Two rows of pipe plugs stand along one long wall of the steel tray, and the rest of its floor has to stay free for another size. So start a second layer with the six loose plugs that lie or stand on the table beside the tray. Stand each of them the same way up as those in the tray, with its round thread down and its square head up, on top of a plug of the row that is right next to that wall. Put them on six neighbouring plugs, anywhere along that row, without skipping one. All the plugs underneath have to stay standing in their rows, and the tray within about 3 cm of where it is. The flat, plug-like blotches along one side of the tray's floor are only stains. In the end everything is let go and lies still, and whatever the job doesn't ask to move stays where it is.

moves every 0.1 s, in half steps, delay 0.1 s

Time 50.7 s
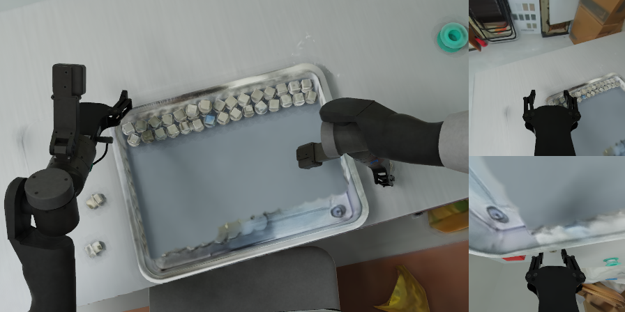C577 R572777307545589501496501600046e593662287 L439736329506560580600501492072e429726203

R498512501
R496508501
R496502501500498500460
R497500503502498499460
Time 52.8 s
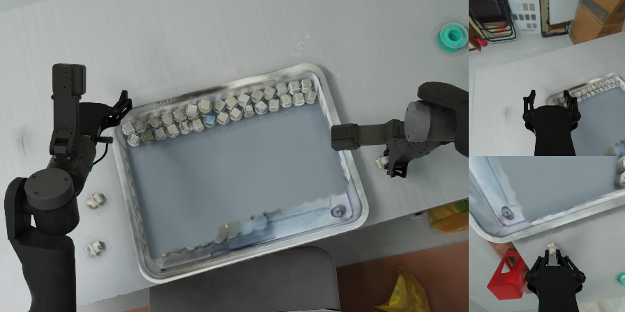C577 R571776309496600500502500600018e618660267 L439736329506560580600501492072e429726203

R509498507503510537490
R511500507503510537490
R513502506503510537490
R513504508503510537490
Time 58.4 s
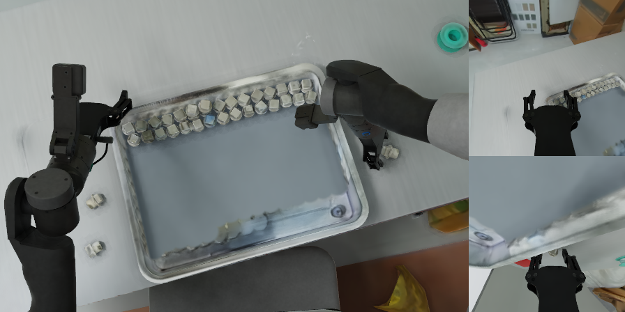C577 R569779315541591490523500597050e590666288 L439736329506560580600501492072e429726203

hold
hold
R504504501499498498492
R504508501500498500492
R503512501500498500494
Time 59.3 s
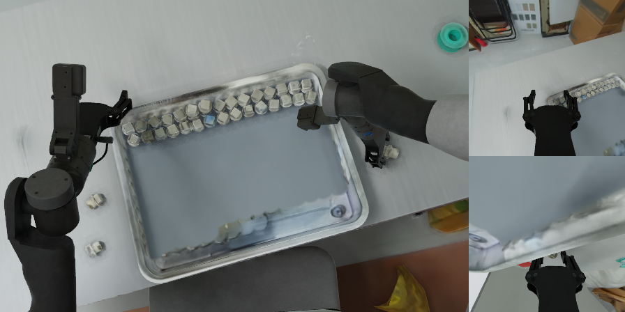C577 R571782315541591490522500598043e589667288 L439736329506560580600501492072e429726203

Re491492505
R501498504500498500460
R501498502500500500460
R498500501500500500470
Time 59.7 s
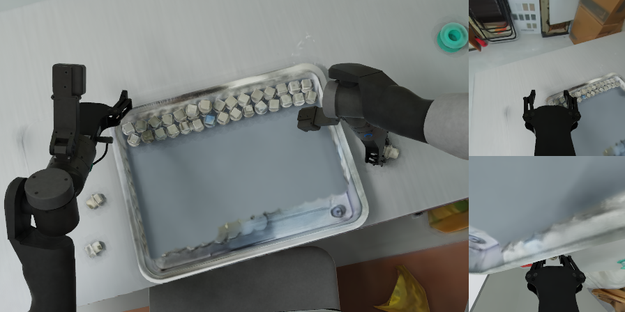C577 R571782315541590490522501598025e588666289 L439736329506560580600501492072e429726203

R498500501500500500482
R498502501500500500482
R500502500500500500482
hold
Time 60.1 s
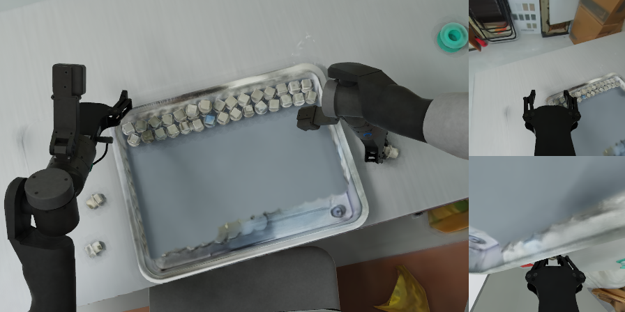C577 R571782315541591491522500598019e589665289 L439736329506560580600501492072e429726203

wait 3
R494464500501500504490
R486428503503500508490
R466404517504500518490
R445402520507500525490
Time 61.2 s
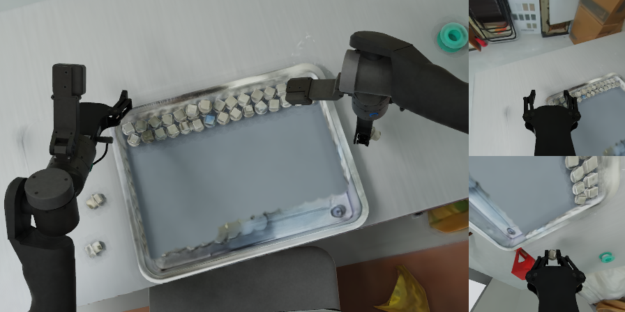C577 R553757320512599497521501598019e600652283 L439736329506560580600501492072e429726203

R447472517505500526490e514488491
R446478515506500528490e512494492
R441478519508500529490
R453482517506500523490
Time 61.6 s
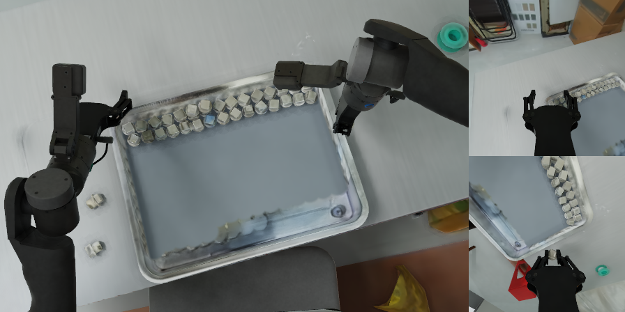C577 R542753323494600500521501598019e603651281 L439736329506560580600501492072e429726203

R448490514505500526490
R437492518507502531490
R452494515504502524490
R452498515504500524490
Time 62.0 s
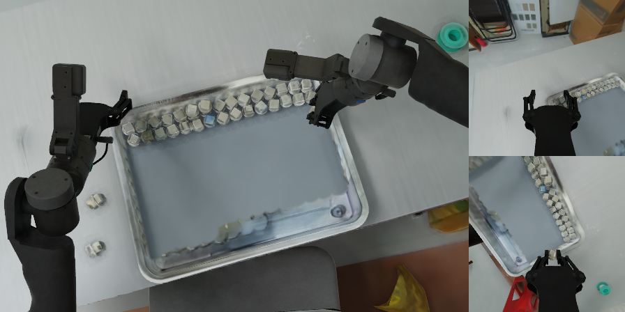C577 R529751326474596505521501598019e605656280 L439736329506560580600501492072e429726203

R439502520507500531490
R454504514504502524490
R456508514504502524490
R439510520507502531490
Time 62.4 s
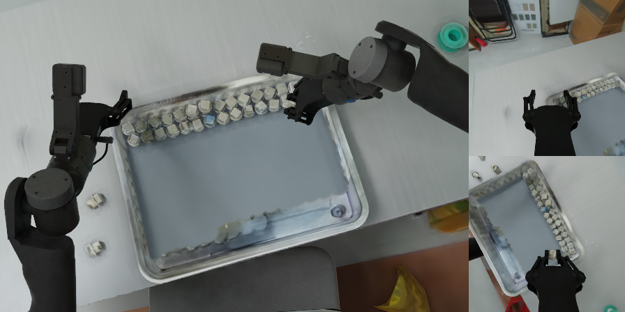C577 R518751329455589509520500598019e605661279 L439736329506560580600501492072e429726203

R453512512504502524490
R453514512504500522490e493546498
R439514520506500530490e487556498
R450516514504500524490
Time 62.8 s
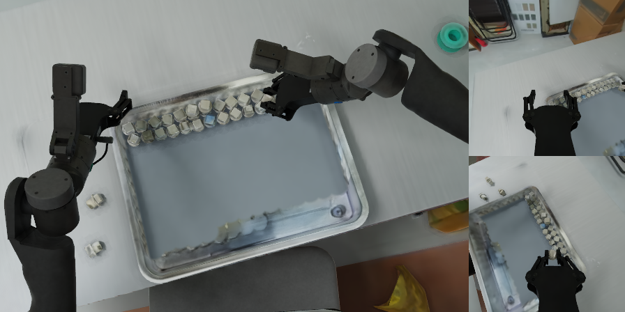C577 R508753332441580512520500598019e604668279 L439736329506560580600501492072e429726203

R454522514504502522490
R445522520505502526490
R452526513504500524490
R465526510504500518490
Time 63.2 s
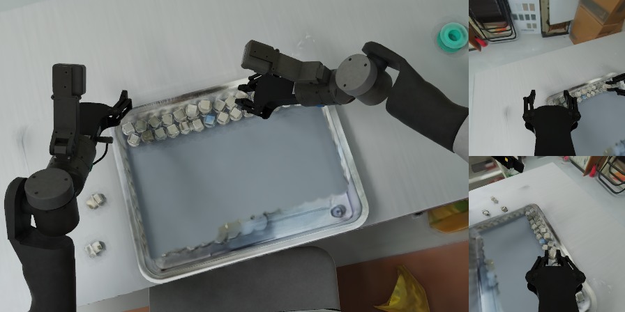C577 R496758335426566515520501598019e600677280 L439736329506560580600501492072e429726203

R477528508502502512490
R483526506501500508490
R486520507502500506490
R487516507502500506490e488526496
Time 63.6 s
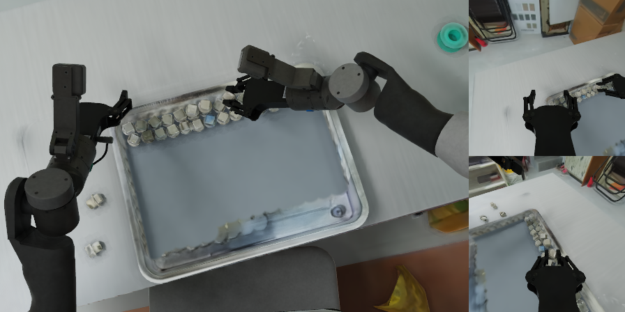C577 R492763336422560516520501598019e596683280 L439736329506560580600501492072e429726203

R491512503e491524493
R493510505499502504490
R491506505502500506490
R492510503
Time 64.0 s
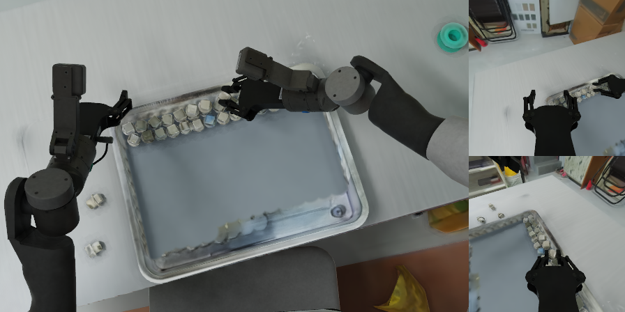C577 R490765337420557517520500598019e594687279 L439736329506560580600501492072e429726203

R494510502501500502490
R494506502
R496502501
R499500503
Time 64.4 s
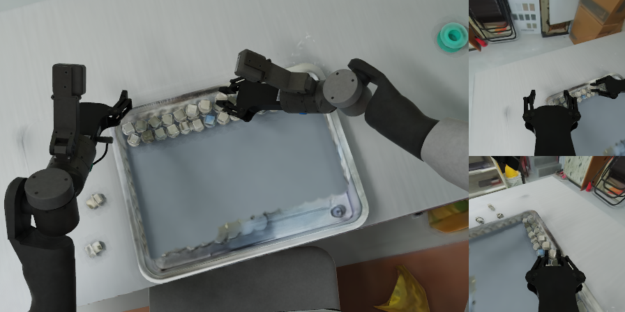C577 R489767337419556517520500598019e593688279 L439736329506560580600501492072e429726203

hold
hold
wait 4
R497504499
R496508499
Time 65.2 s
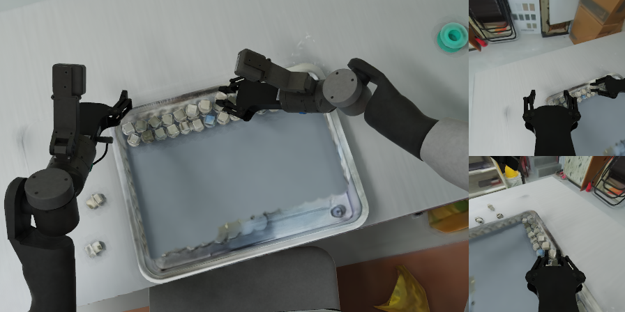C577 R489767337419556517520500598019e592688279 L439736329506560580600501492072e429726203

R495512498
R496512499
R497512499
R497512499
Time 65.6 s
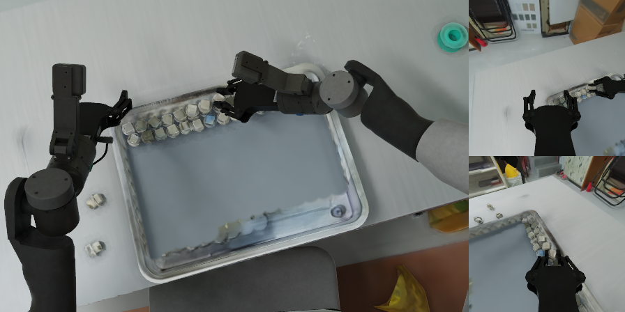C577 R488769337419556517520500598019e591689279 L439736329506560580600501492072e429726203

R499510498
R499506498
hold
hold
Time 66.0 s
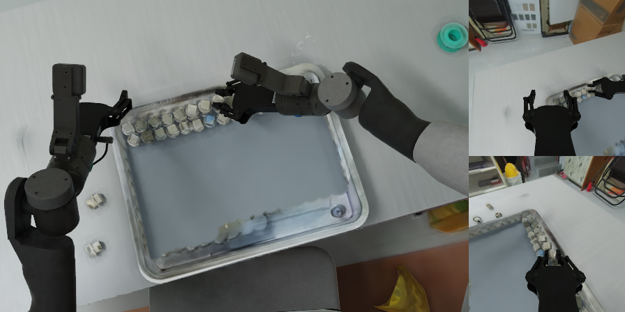C577 R487770337419556517520500598019e590690279 L439736329506560580600501492072e429726203

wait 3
R500500500501500502514
R500500500501500502511
R500500500500500500509
R501500502
hold
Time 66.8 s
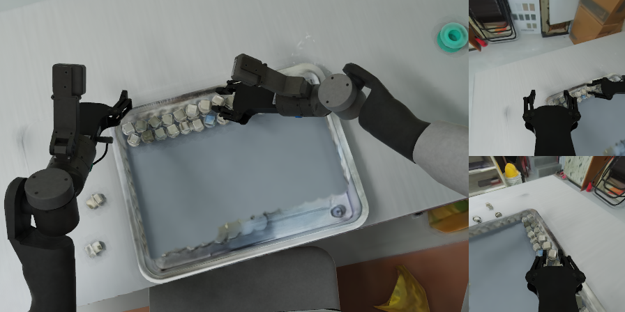C577 R487770337419556517520500598029e590690279 L439736329506560580600501492072e429726203

hold
R515492499500506500500 L488516479500512500477
R532488499500512500500 L476532456499524498477
R530490502498510501500 L467532456496518501485
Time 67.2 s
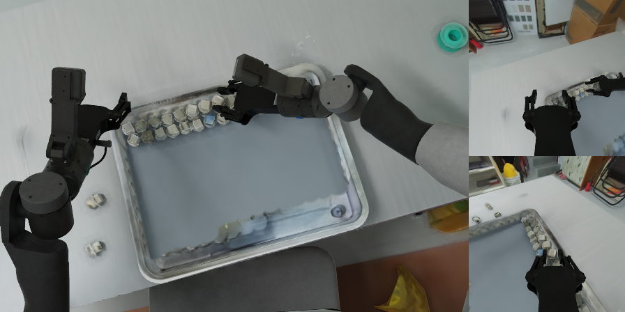C577 R490769337420556520524500597029e594689278 L439738326514559579599499483053e423723198

R542488500498514501500 L467534456495518504500
R561482497500522500500 L472534453499526503500
R561486497500520500500 L467538455497520503500
R555484493498520501500 L467538455494518502500
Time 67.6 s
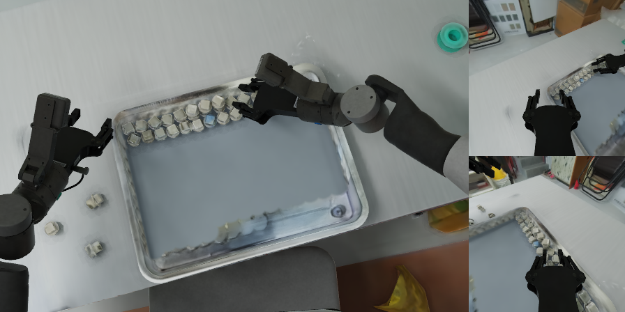C577 R500766337423556530536500593029e603687272 L433744317525561576595500469051e410713188

R563480497498524501500 L471534453496522501500e449444465
R569482497498524501500e552494450 L466536453497522503500e453446470
R566480495498522501500e548494449 L468538452497524503500
R569480497500524500500 L468538452498524501500
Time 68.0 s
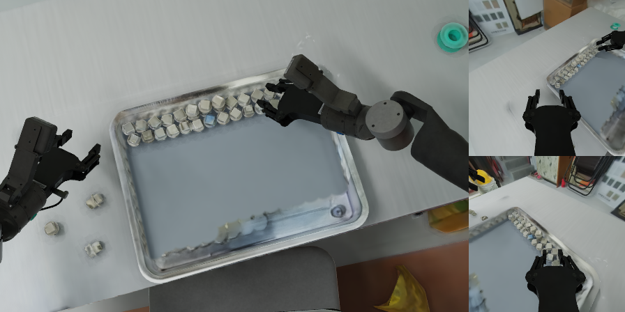C577 R512763337428556540549500587029e612685266 L430749309536561571589500455051e403705183

R565480498500524500500 L467536455497520503500
R566482495498524501500 L466538453497520503500
R569480497498524501500 L468536452498524501500
R567482497500522500500 L467536455496522501500
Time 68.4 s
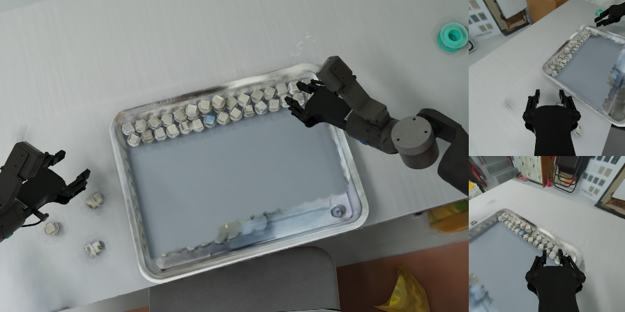C577 R525759337436556552563500577029e620681257 L425756300547562563580500440051e398698180

R564480496500522500500 L467534455497522503500
R569480497497524499500 L469534454499524503500
R567480497498524501500 L469536456499522503500
R567480497500524500500e522482456 L471536455497522503500
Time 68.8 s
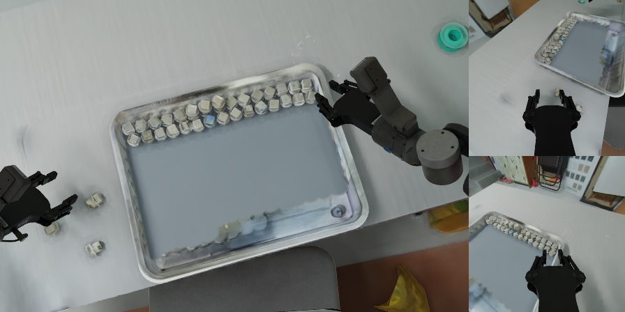C577 R541754337447557563577501564029e626675248 L418763290558563553567501426051e394694182

R569482497500524500500e521482457 L473534454498522501500
R563484497498522501500 L473530459498520501500
R539490497500514500500 L480522475498512501500
R531490497500510500500 L485516482499510503500
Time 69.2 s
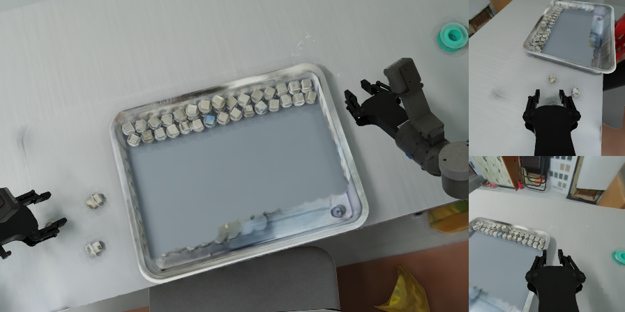C577 R552751337456557570585500553029e629672242 L414768282564563544557500418051e391692184

R533490497500512500500 L488516479499512503500e482482515
R534490501499512498500 L488516479498510501500e481478517
R525494498498508501500 L489514481498508501500
R521494499500508500500 L492512484500508500500
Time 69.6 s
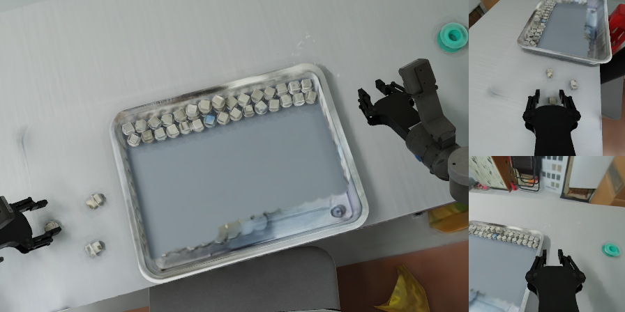C577 R557750337461557572588500547029e630670239 L412771279566564539551500414051e389690187

R519494500500506500500 L494508489500506500500
R515496499500504500500 L493508492500504500500e486482514
R515496499500504500500 L495506491500504500500e482478515
R513496500500506500500 L493510487499506503500
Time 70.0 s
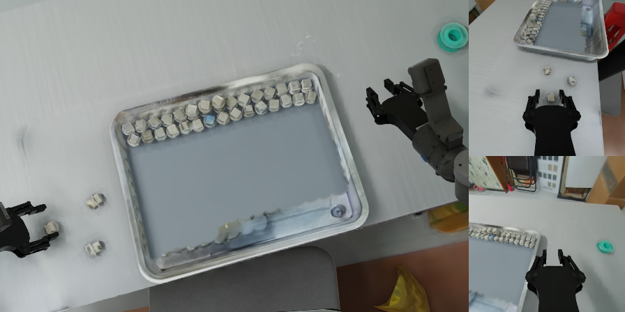C577 R560749337464557574590500544029e631668238 L411772277568563537548501412051e388688188

R515496499 L496510489
R512498498498504501500 L495506493498504501500
R508500499 L499502496e491490510
Le492488507
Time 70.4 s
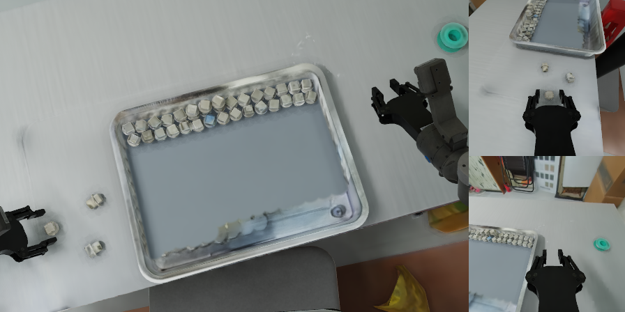C577 R563748337466558574591501542029e631667237 L410773275568564535545500411051e387687190

hold
hold
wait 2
L502508499500500500491
L502514499500500500491
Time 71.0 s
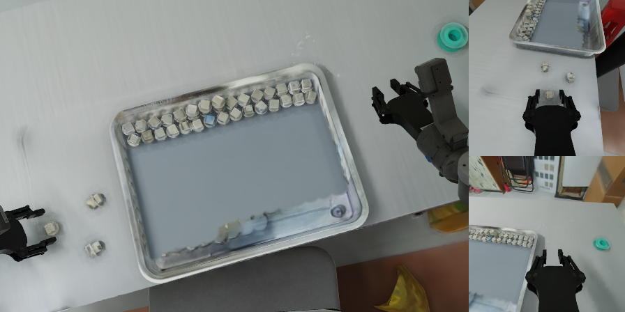C577 R563748337466558574591501541029e631667237 L410774275568564534545500411048e386686191

L503516501500500500494
L503514501
L503514501e495498510
L501512502e493494511
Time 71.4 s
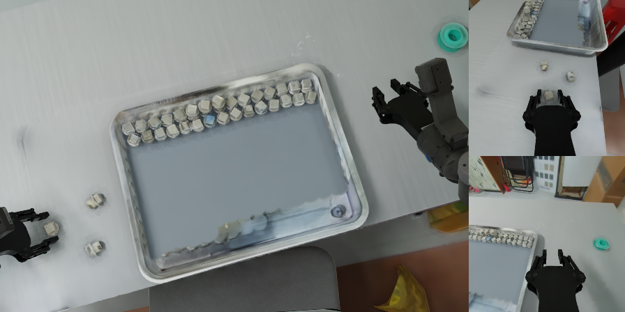C577 R563748337466558574591501541029e631667237 L411777275569564535545500411042e386687191

L498506501
hold
L499498503500500500460
L498500501500500500460
